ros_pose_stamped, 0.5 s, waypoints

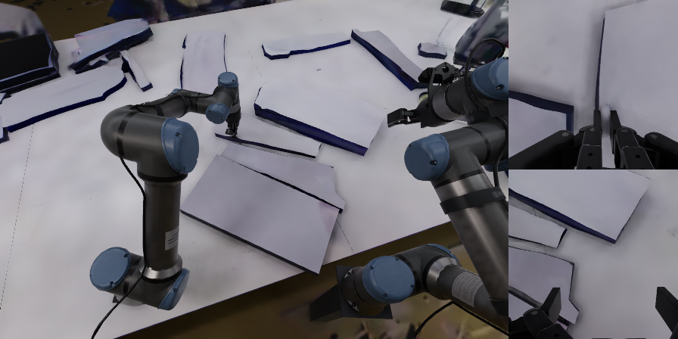R 378 -437 414, 47 2 -88, 2 -100 -2, 88. L 643 101 42, 1 0 -100, 97 -25 1, 9. Camera -164 -29 985, 55 3 -84, 4 -100 -1
right_pose: {position: {x: 0.3783, y: -0.4367, z: 0.4140}, orientation: {x: -0.970, y: -0.008, z: -0.244, w: 0.010}}
right_gripper: {position: 0.0876}
left_pose: {position: {x: 0.6433, y: 0.1008, z: 0.0417}, orientation: {x: 0.791, y: 0.611, z: 0.003, w: 0.003}}
left_gripper: {position: 0.0095}

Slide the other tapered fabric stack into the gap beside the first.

left_pose: {position: {x: 0.6066, y: -0.0095, z: 0.0402}, orientation: {x: 0.797, y: 0.604, z: 0.002, w: -0.002}}
left_gripper: {position: 0.0000}
